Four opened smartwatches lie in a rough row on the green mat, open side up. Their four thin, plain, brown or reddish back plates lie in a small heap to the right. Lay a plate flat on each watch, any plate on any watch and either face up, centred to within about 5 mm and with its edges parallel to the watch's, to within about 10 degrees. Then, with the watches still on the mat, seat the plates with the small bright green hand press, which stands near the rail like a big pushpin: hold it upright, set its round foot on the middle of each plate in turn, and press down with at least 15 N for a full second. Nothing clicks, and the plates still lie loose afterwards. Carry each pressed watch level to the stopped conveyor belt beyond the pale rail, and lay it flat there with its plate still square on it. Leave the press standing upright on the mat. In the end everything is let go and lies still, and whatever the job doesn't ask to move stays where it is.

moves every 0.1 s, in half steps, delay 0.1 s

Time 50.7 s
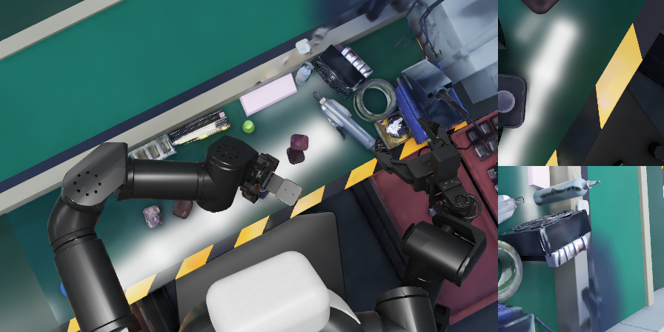C588 R578805285470558575593500538093e579795166 L514848257529595486457500410063e427746242

L590492593486456476500e537554494
L584494595483452473500e539556490
L568496584482454474500e535552488
L545500568483462480500e528542488
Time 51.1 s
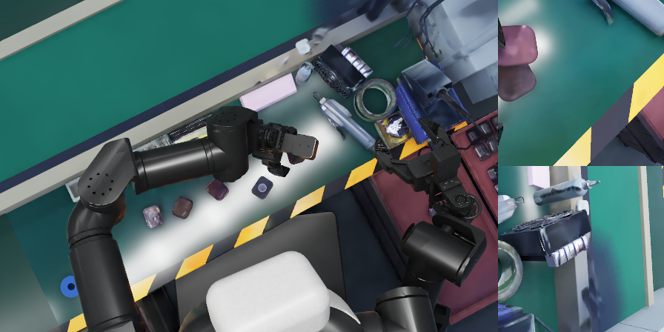C588 R578805285470558575593500538093e579795166 L528847272546588488483495402063e432753240

L529500541488474486500e519526492
L513500515495488493500e509512496
L505500504
hold
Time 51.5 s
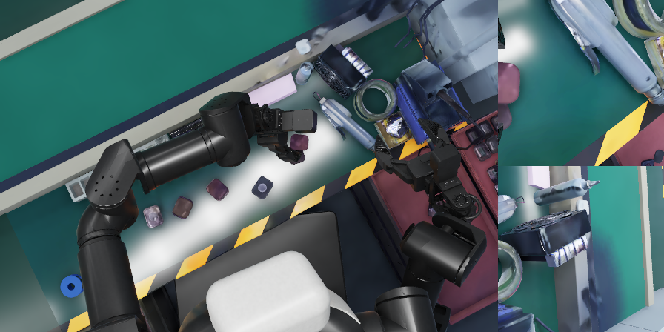C588 R578805285470558575593500538093e579795166 L531847277553584489494491401063e435758239

hold
hold
L503512500498502501489
L503520500498502501489
L499526498498500501491
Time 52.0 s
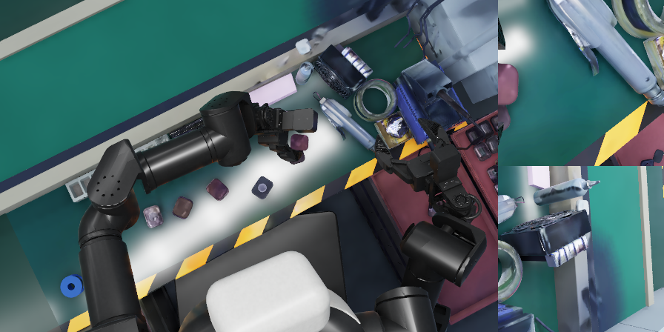C588 R578805285470558575593500538093e579795166 L532848278553584488493491401056e436758239

L498524497
L499522498498502501500
L500516497
L499516498
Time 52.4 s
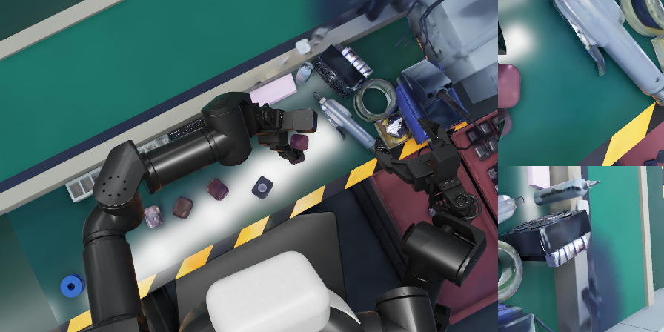C588 R578805285470558575593500538093e579795166 L532852278552584487493490401053e438760239

L498516497
L499514496
L499508498498500501473
L500504500498500501473
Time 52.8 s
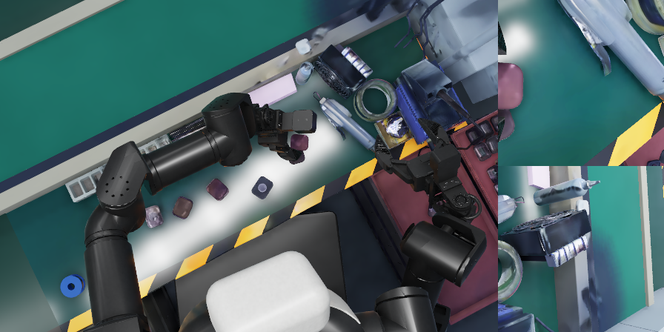C588 R578805285470558575593500538093e579795166 L531854278552584487493489401043e439761238

L500502500500500500478
L499502498500500500488
L500502497500500500488
L499502498500500500488
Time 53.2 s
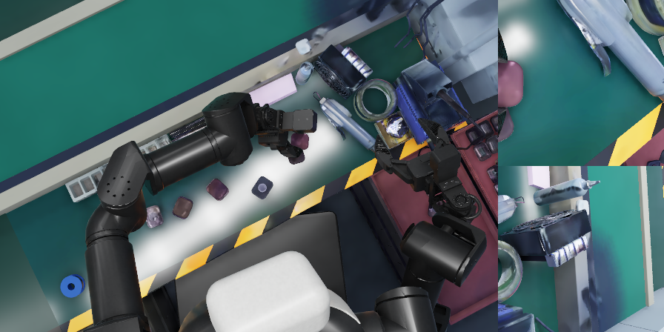C588 R578805285470558575593500538093e579795166 L532854277552584487493489401039e438760238

L499490498
L499478498
L496470501
L495468503
L495480503
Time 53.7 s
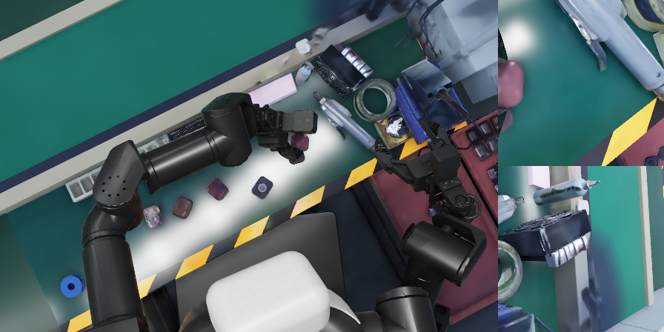C588 R578805285470558575593500538093e579795166 L531849276552584487492489401039e437759239

L498490504
L500496503
L501498504
L501498504
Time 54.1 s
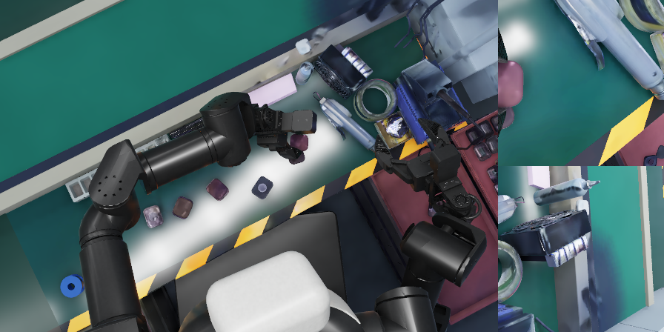C588 R578805285470558575593500538093e579795166 L531849277552584487493489401039e436758239

L501496504
L501498504
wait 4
L498498501e498500501
L493496505500504497490e492500499
L486494508503508493490e481500497
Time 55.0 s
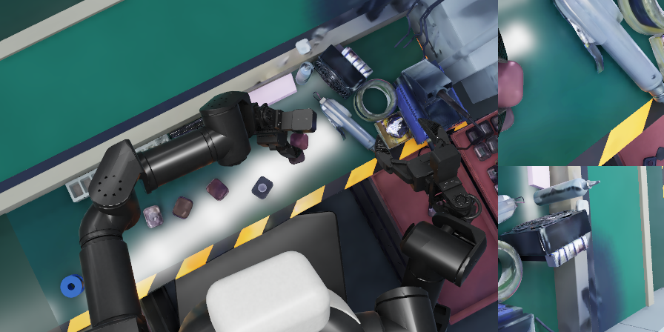C588 R578805285470558575593500538093e579795166 L531848277553583486490490401039e434758239

L473494514506510491490e468500493
L461494510508514490490e459498490
L451492503509520489490e451498486
L441492495509526489490e444498483
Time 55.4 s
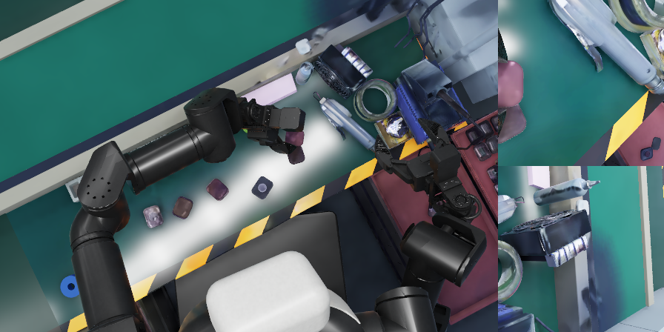C588 R578805285470558575593500538093e579795166 L525845279558580485480496402039e428758237

L428492487510530490490e442496480
L414496475510532493490e438496475
L399500461508536494490e436494471
L392502446508540497490e437492469
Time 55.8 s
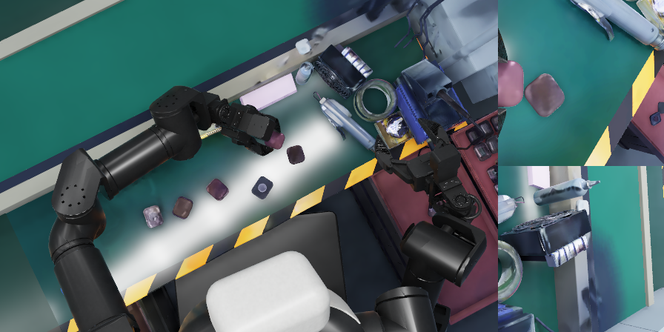C588 R578805285470558575593500538093e579795166 L507843273558577475453507412039e415757232

L378508437507542503490e437490466
L369510428505542504490e438490463
L366510420503544505490e441488461
L360512415503544508490e444488459
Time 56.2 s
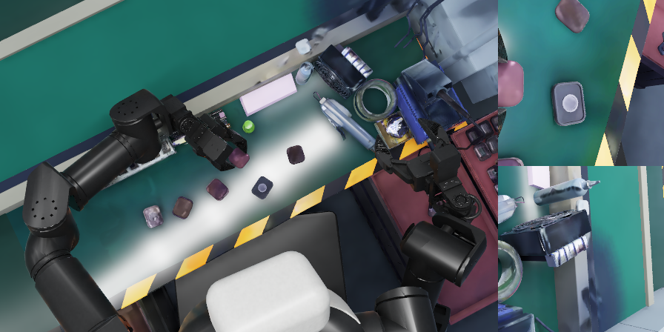C588 R578805285470558575593500538093e579795166 L482844259546580462428509432039e404754225

L361512417502542510490e447488459
L367510418500538510490e454486462
L378506424497534510490e460488464
L390506433498530511490e467488467
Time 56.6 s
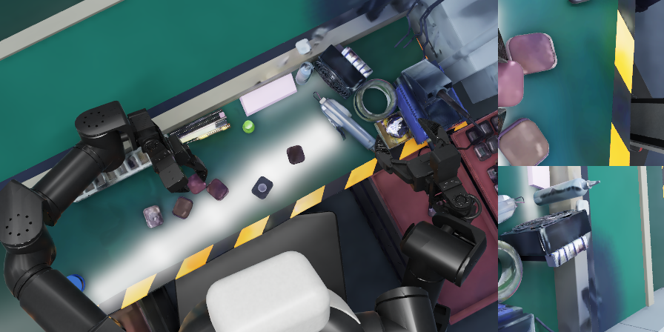C588 R578805285470558575593500538093e579795166 L459845245530583453413504451039e397752219

L409504447499524508490e473490472
L433500457499518506490e481492479
L459500473498510504490e488496486
L482500485e497498495
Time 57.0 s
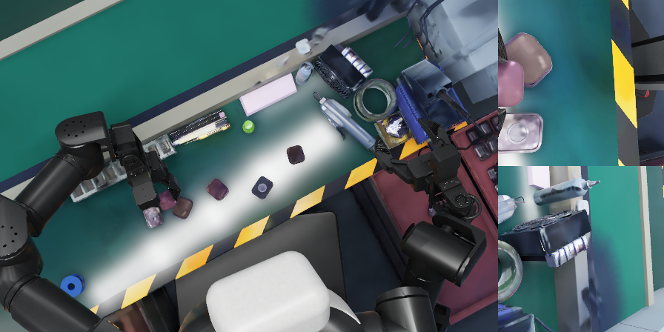C588 R578805285470558575593500538093e579795166 L445846237520584449407500463039e392751215

L495502493
L496502498
hold
hold
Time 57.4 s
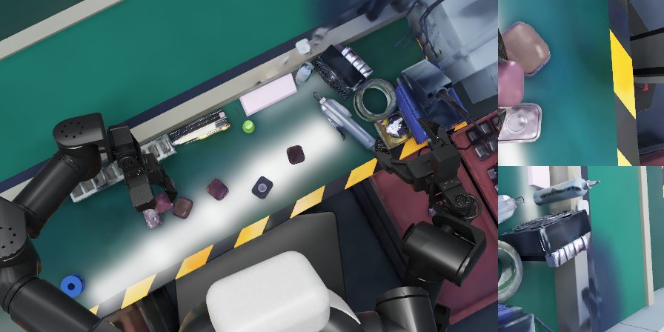C588 R578805285470558575593500538093e579795166 L444846237520584449407500463039e392751215

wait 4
L493504490500502500490
L485506481500504500490
L483508480
L485508479500502500490
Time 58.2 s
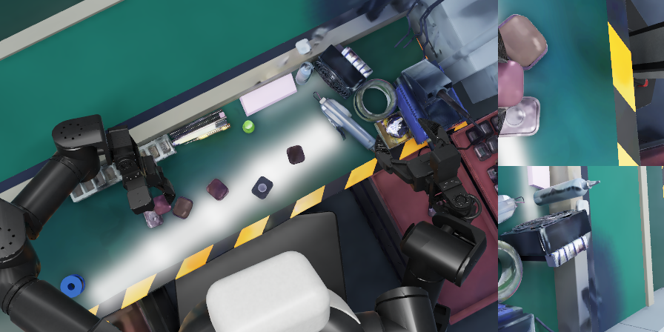C588 R578805285470558575593500538093e579795166 L442847235519584449406500465039e391751214

L484508477
L483508475500504500490
L482508478
L489506484
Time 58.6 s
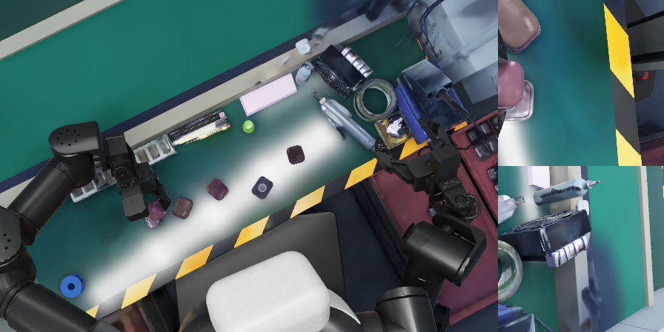C588 R578805285470558575593500538093e579795166 L439848231518584449405500468039e390750211

L490508485498502501490
L490508485
L490508485
L491510491
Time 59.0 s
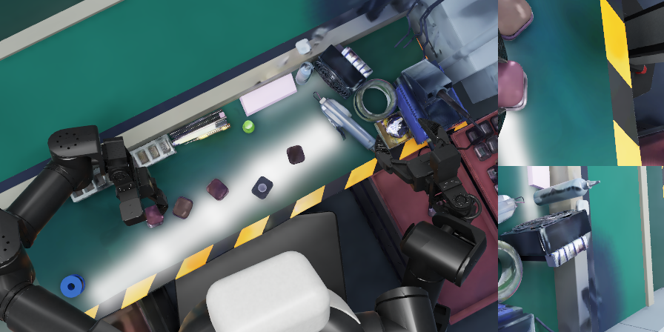C588 R578805285470558575593500538093e579795166 L437849229517584448405500469039e389751211

L495514493
L498512497
L500506497499502498517
L499502498499502498517
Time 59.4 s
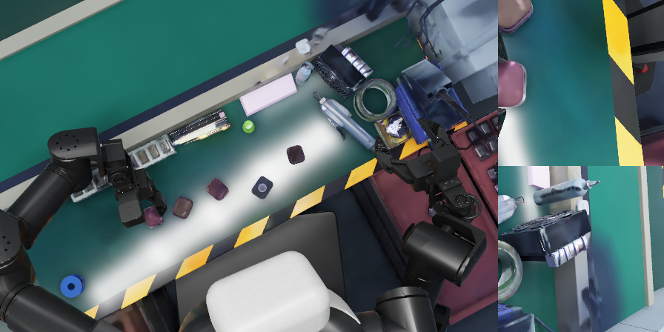C588 R578805285470558575593500538093e579795166 L437851228517584448405500469040e389751210

L500502500500500500514
L500502500500498500506
hold
hold
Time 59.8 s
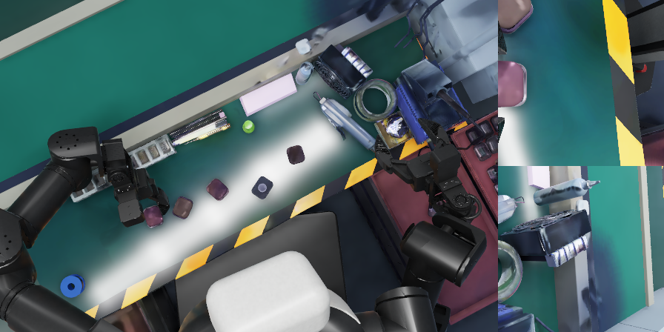C588 R578805285470558575593500538093e579795166 L437851228517583448405500469054e389751210

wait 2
L500488500
L500476500
L501480502
L502482503
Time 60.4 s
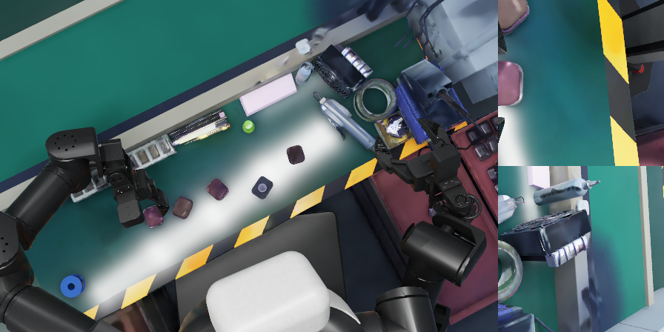C588 R578805285470558575593500538093e579795166 L437848228517583447405500469054e388750210

L505478504
L503484505
L502494503
hold
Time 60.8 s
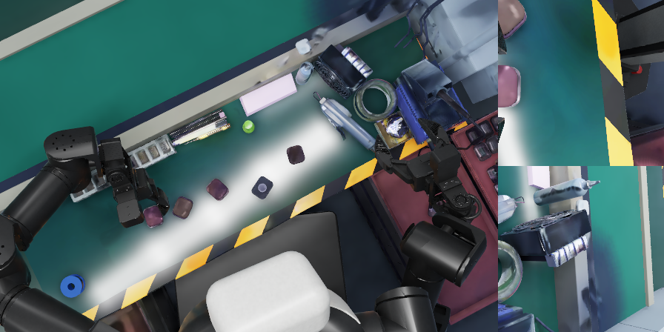C588 R578805285470558575593500538093e579795166 L438846228517583447405500469054e388749209

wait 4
L506498505e501500502
L529496514501492494500e503500505
L567490526501484487500e508502511
L598484539501476480500e514504520
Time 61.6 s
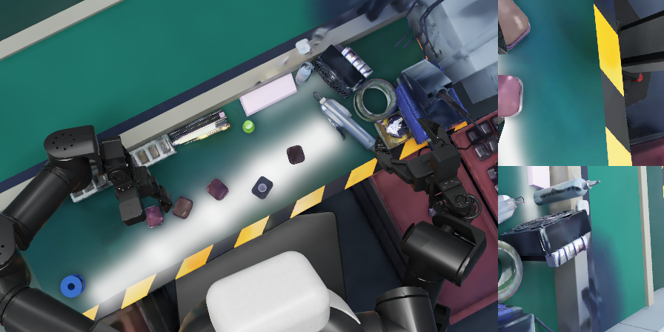C588 R578805285470558575593500538093e579795166 L446844233527582450409506460054e389749211

L624478552500470476500e520506525
L641472565499464474500e525508532
L656464576498458472500e530508535
L661456587495454472500e534508538
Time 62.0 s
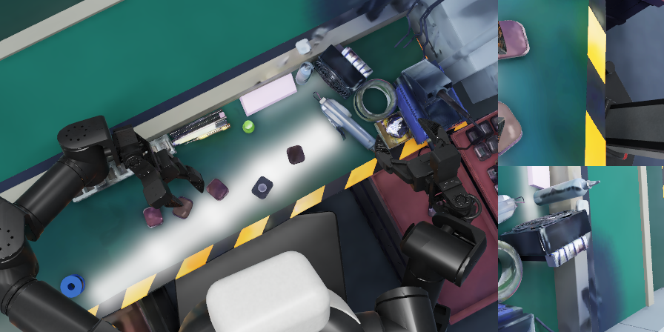C588 R578805285470558575593500538093e579795166 L471839245552575460424520438054e393750216

L661452595493450473500e539508541
L659452601490448475500e543506543
L649458601488446479500e545506544
L635468599487446485500e550504543
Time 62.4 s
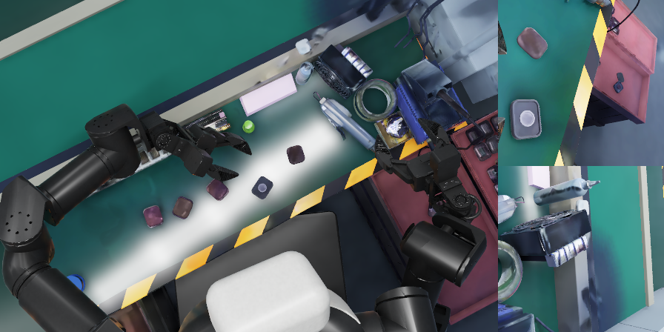C588 R578805285470558575593500538093e579795166 L506828270578560485464525410054e402751225

L618480588483448490500e551502542
L603494574482450495500e553500541
L587512559481452504500e555498540
L573528534480456509500e555498537
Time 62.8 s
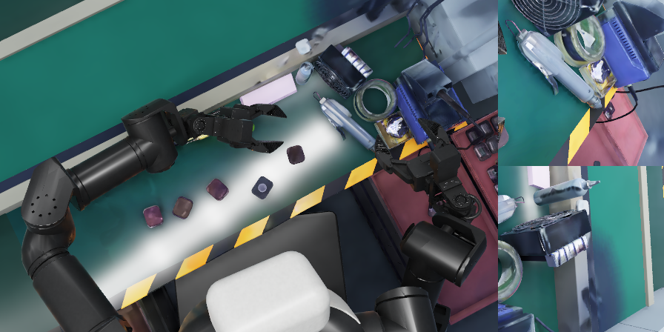C588 R578805285470558575593500538093e579795166 L523828286581558506497514401054e410752231

L559538515481462515500e556496534
L543548492482470523500e556496531
L530548474481476525500e554494528
L519546460485482528500e552494525
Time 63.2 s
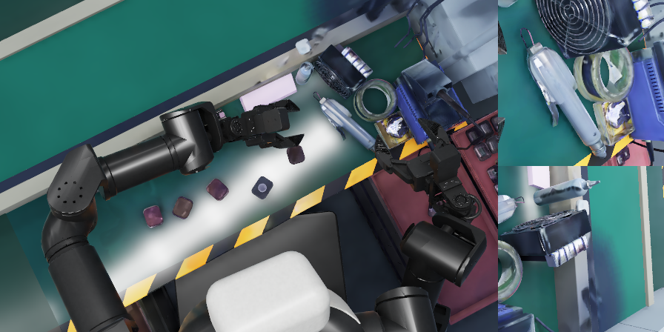C588 R578805285470558575593500538093e579795166 L531838286566573517524501403054e422751238

L507544451486488529500e548494520
L501540443489492530500e547494518
L497532446492496527500e542494515
L493524449494500523500e535494512
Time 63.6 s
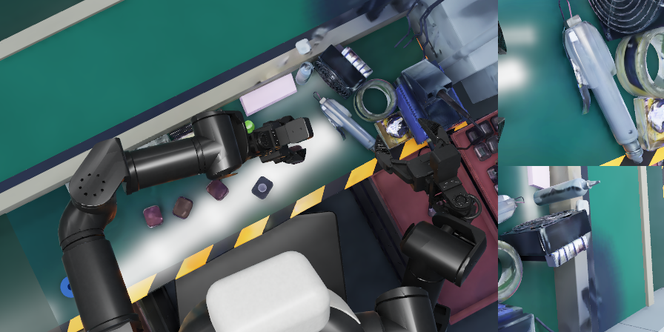C588 R578805285470558575593500538093e579795166 L530846276549586515530500405054e430749241

L490518458495500521500e529494509
L493512466496502515500e522496507
L498506480499502508500e512498504
L500502493e504500502
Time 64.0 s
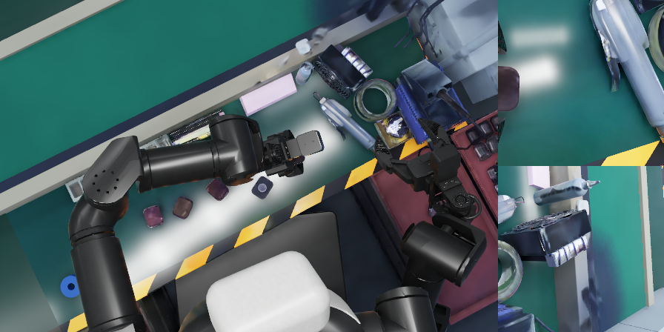C588 R578805285470558575593500538093e579795166 L528848270541590513530500405054e434749243

hold
hold
hold
hold
hold
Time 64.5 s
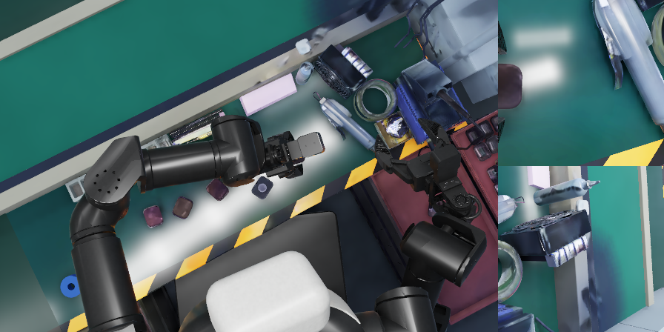C588 R578805285470558575593500538093e579795166 L528848270541590513529500404054e434749243

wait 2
L500510500
L500520500
L499524498
L498524497
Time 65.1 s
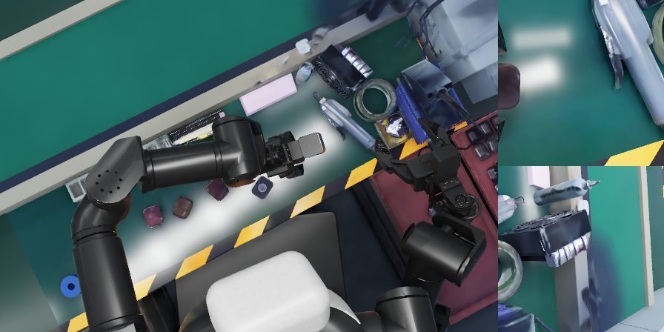C588 R578805285470558575593500538093e579795166 L529851270541590513529501404054e435750242

L499522498
L497516500
L497514500
L498514501e500518493
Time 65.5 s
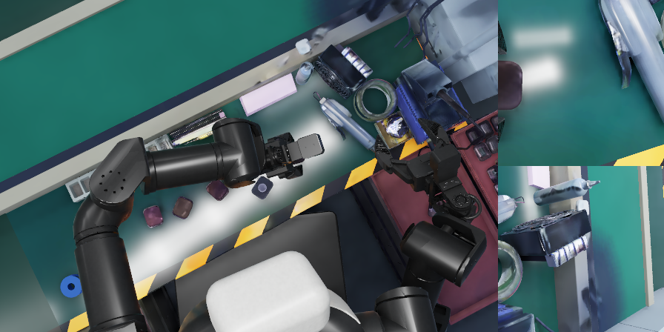C588 R578805285470558575593500538093e579795166 L529854270541590513529501404054e436752242

L499514498e499520491
L500508497499498498472
L498502501500498500472
L496502505500500500477
